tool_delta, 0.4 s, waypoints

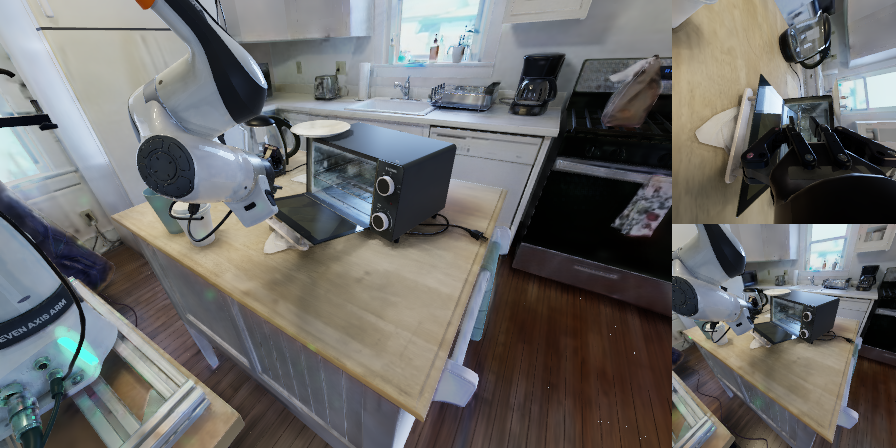R -147 257 598, 14 44 89, 33 -86 38, 32. Camera 420, -2 54 84, 100 5 0

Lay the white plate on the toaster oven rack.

R500609541490488479500
